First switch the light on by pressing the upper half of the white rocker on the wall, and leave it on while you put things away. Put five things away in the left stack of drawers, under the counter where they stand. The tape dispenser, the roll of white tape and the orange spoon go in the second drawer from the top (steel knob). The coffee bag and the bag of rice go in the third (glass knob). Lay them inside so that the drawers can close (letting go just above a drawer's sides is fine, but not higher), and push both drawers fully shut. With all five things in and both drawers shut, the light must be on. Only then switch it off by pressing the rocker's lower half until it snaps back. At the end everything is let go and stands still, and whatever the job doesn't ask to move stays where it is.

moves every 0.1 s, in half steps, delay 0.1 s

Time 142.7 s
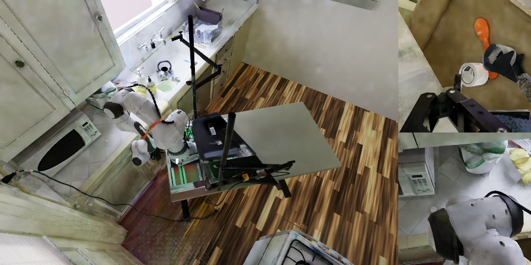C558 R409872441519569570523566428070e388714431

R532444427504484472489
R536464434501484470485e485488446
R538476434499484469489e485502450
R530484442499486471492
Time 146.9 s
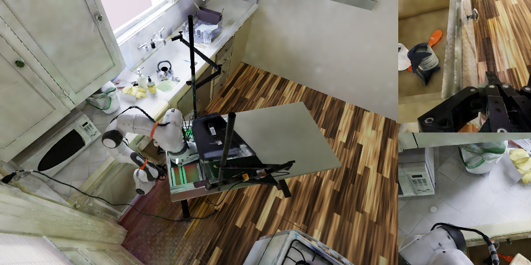C558 R427885411530552580583528451001e379742400

R448508529508476506500
R446510529505486503500e500500473
R431512542501502497500e499490511
R413510556498516494500
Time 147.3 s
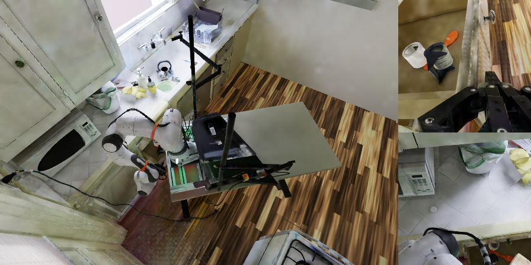C558 R423885413525548584586530458000e379743397

R413510556497518497500
R407508564490500501500
R406506569483480507500
R414504560474464510500
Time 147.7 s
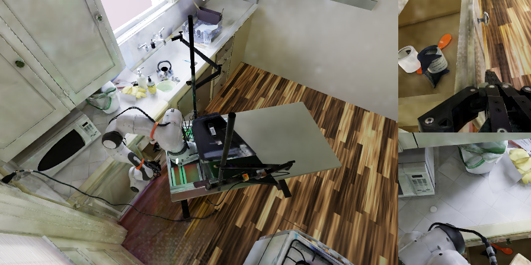C558 R412887421530549582584527453000e379740401

R422500551468454510500
R424494551463456507500
R422488553460462506500e504414539
R435486545468472504500e504426539
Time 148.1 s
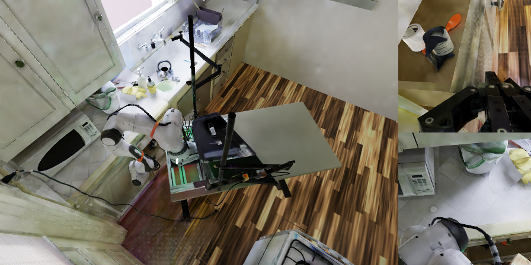C558 R401889428511561578591526467000e379734404

R432482550480468510500
R434482550492464515500
R447484539497468516500
R453486531503470518500
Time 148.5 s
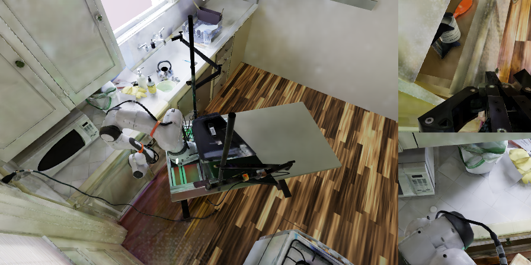C558 R393889436497567574594527479000e379730406

R456486526507470521500
R457486522509470522500
R464490518506476519500
R467492514506480519500
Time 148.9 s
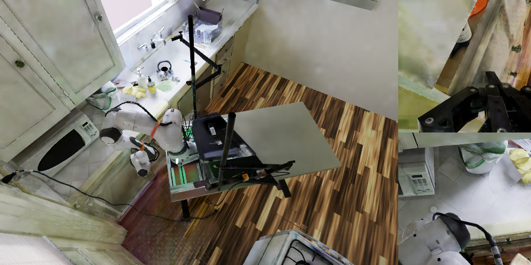C558 R388888439484563576594534491000e379730404

R468494512503482518500
R468494512503482518500
R466494513503480518500
R467494514503480518500
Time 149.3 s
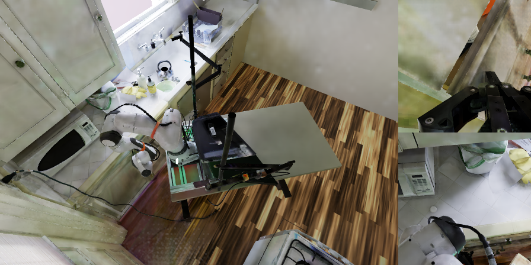C558 R386888441475559577592540499000e379732400

R466494513503480518500
R471494509502486514500
R476494505501490510500
R480496502498492507500
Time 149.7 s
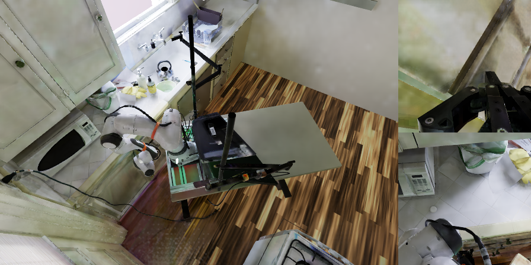C558 R384887442469556577590544505000e379734399

R482498502498494507500
R482498502496494508500
R482498502496494508500
R482498502497494505500
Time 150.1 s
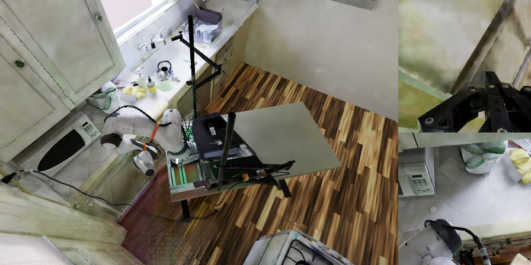C558 R384887442468556576589545505000e379734398

R482498502499494504500
R484498503
R484498503
R484498503
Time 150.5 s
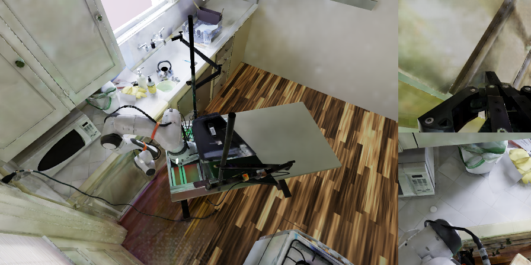C558 R384887442466556576589545506000e379734398

R484498503
R484498503
R484498503
R503488482496492487500
R524476463494488473500
R524476463494490473500
R542458447491490465500
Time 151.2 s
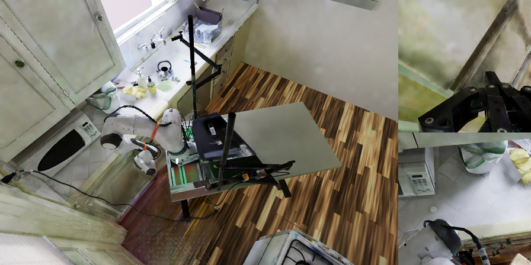C558 R384886440466558574591541510000e379731397

R556444432489492459500
R549410416489494464500
R534378406492500473500
R516354403494502481500
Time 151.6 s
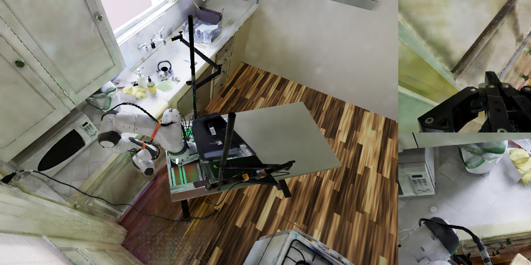C558 R387879431471565570595529513000e380721395

R513382427495504485500
R512378429494504487500
R510374430493504490500
R505364421491506492500
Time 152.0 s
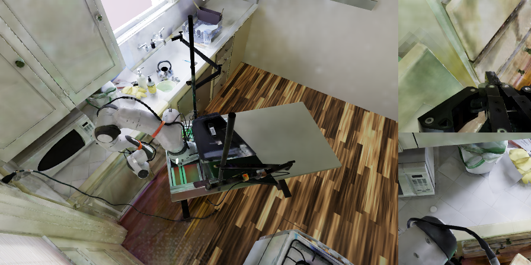C558 R383863421472567569595527513000e386702392

R492354414489506497500
R485348410487506500500
R475350412485506505500
R469356413481506508500
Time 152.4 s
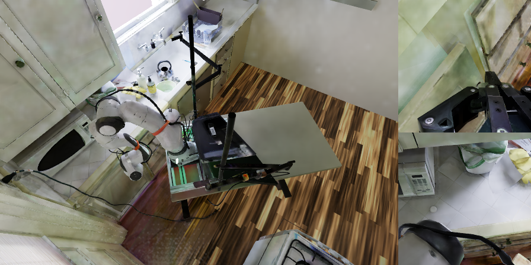C558 R377844408472569567595531509000e396684391

R460366412478508511500
R454374412475508514500
R446386408472510517500
R442396407468510518500
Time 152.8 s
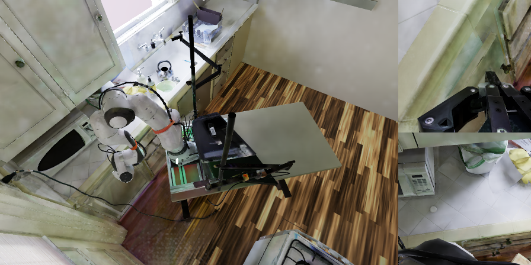C558 R366827394466572560591541502000e410670390

R447414416470508518500
R452430425471508515500
R455442430473508513500
R473462446478508509500
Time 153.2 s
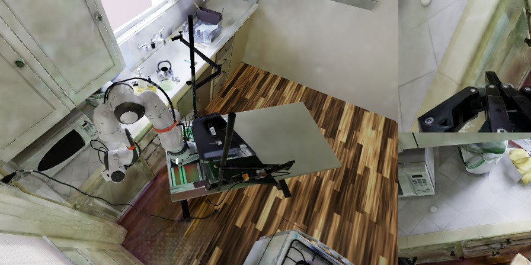C558 R356814382459575551586551494001e420662390

R472466444478508509500
R468466439476508510500
R462462430474506512500
R469468441478506509500
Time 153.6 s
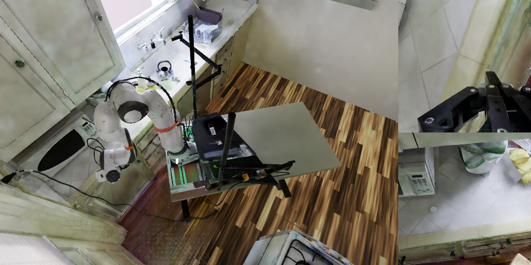C558 R349809374454576545581557487001e423661390

R469464441478506509500
R466462437476504510500
R459456429474504512500
R469464441478504509500
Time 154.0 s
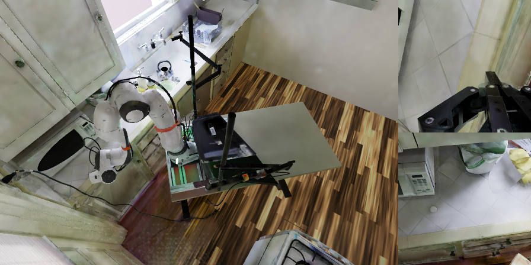C558 R342803367449577539577561481001e425660389

R459450427474502512500
R448436414469502516500
R438416400466500519500
R433402393466498519500
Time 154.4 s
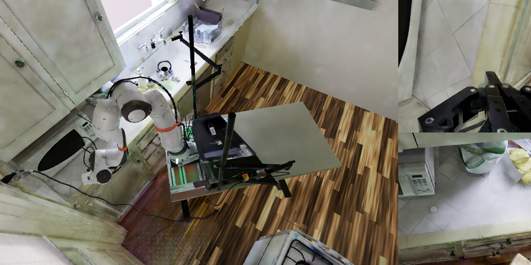C558 R334795356443576530571565472001e427659389

R436392394466496519500
R441386397467496516500
R450380405467494516500
R457376409469494514500
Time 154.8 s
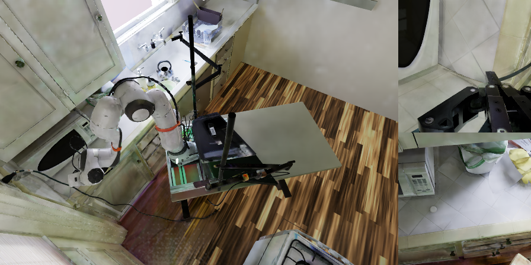C558 R322778342433572518564568464001e432657389

R463370415469492514500
R469366420470490511500
R473360427472486511500
R473356433473484513500
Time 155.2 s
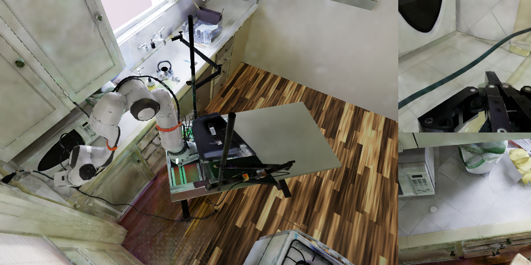C558 R316758330427568504560567457001e437655389

R471354442474482512500
R471352448475482514500
R456358459477482513500
R444366467477482513500
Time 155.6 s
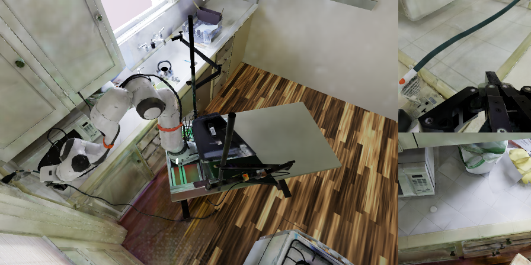C558 R310736321421561490557567452001e443654390

R433404473482486510500
R430442476487490506500
R435474472492492502500
R449494470493492498500
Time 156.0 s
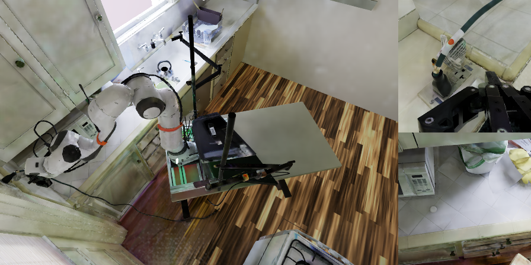C558 R302722320418555484555567450001e441654391

R456506467495492497500
R463510468497492497500
R467510468497494497500
R471508467497494499500
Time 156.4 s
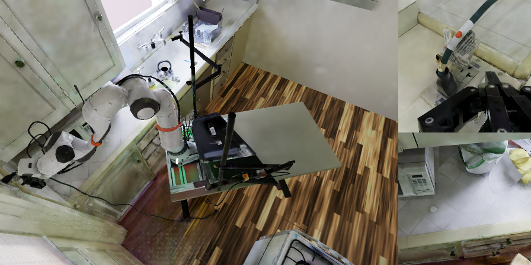C558 R297723318418555483555566449000e436655391

R473508468499494498500
R476508470
R477508472
R477506474
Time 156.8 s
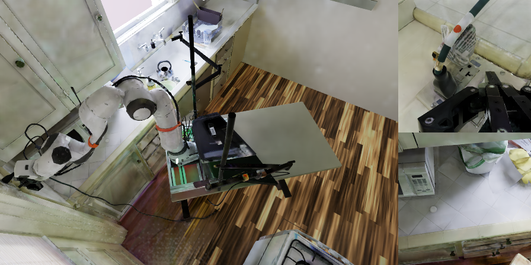C558 R294724316419555482556565449001e432657390

R480504477
R486504481
R488502483
R491502484
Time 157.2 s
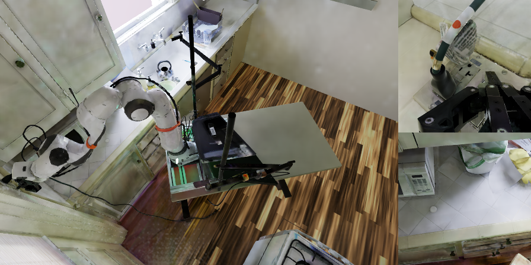C558 R293725315419556481556565449001e430657390

R493500485
R493500485
R493500485
R493500485
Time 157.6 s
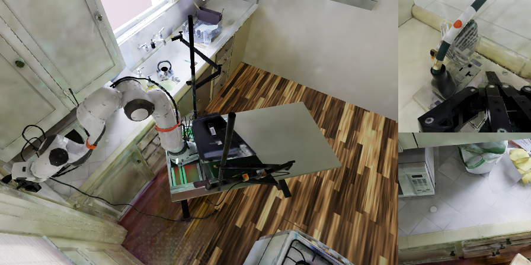C558 R292725315419556482556566450001e430658390

R493500485
R493500485
R493500485
R493500485
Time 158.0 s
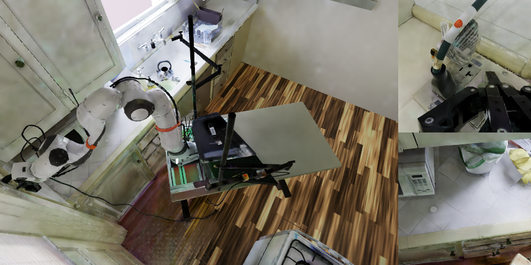C558 R292725315419556482556566451001e431657390

R493500485
R493500485
R517496501
R541492519
R561488534
R564488537
R572486545497500499540
R572486543499502498540
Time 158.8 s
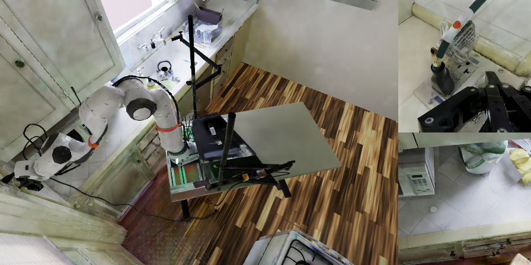C558 R297723316419555480557566452003e435656391

R571488541499504498540
R566490538499504498540
R559492536499502498540
R552494534497502497540
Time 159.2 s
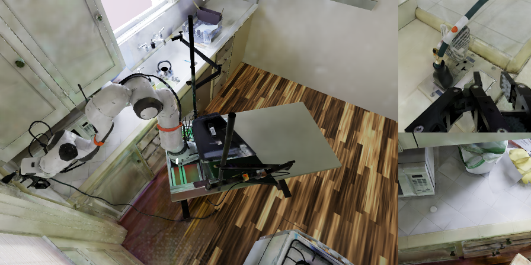C558 R303721318419555480557567452039e442654391

R546496534497502497540
R542496535497502497540
R540496534497502499531
R539496532497502499522
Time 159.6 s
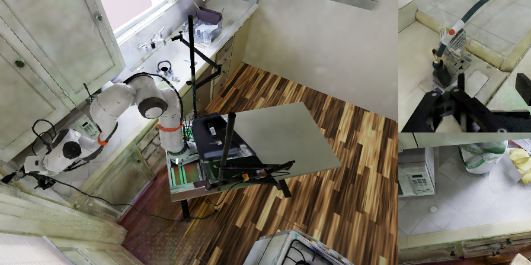C558 R306720319419555480557566451075e446653391

R534498529497502499513
R529498527
R524500524
R522500523
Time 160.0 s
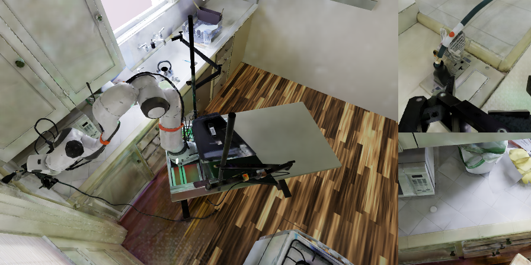C558 R308720320419555481557566451088e448653391

R521502521
R519502521
R519500519
R515498514
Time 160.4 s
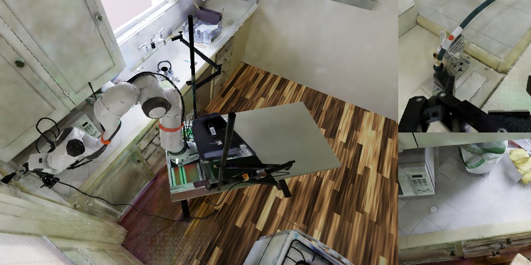C558 R309720322419555480557565450088e450652391

R509498508
R505500503
hold
R495502497
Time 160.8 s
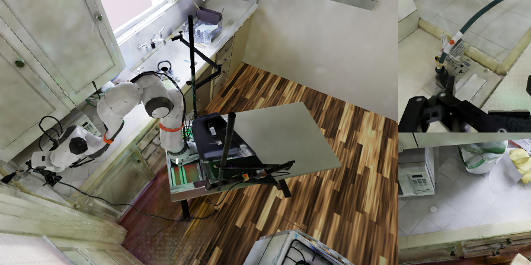C558 R311719323419555481557566450088e452652391

R494502495
R494502495
R494502495
R494502495
R494502495
R494502495
R494500495
R494498495
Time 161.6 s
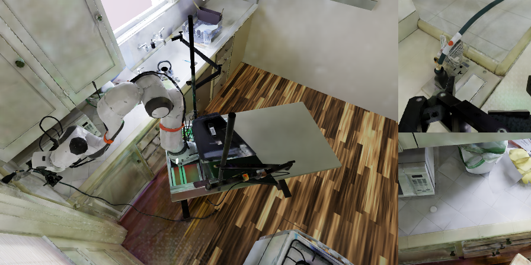C558 R311720323419556481557565450088e452652391

R495496497
R495496497
R497498499
hold
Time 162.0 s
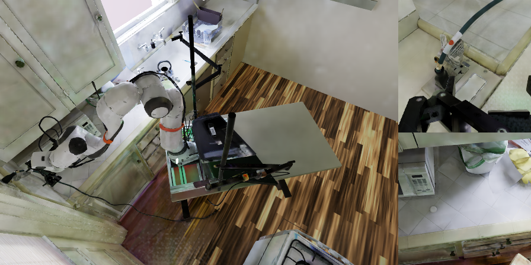C558 R311720323419556480557565450088e452652391

hold
hold
hold
hold
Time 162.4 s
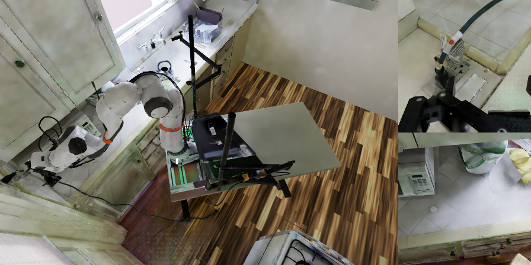C558 R310720323419556480557565450088e451652391

hold
hold
hold
hold
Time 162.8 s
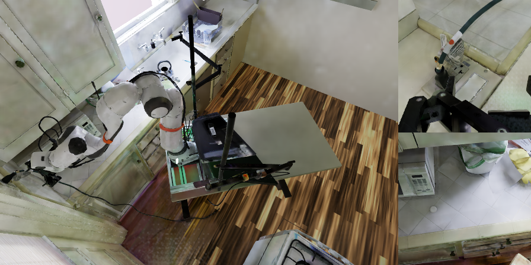C558 R310720323419556480557565450088e451652391

hold
hold
hold
hold
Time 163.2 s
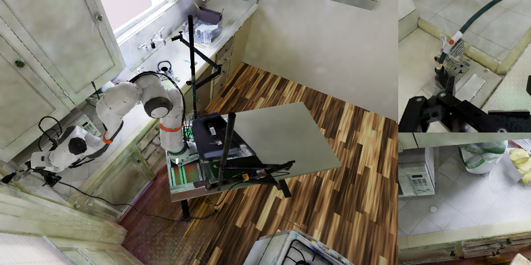C558 R310720323419556480557565450088e451652391

done
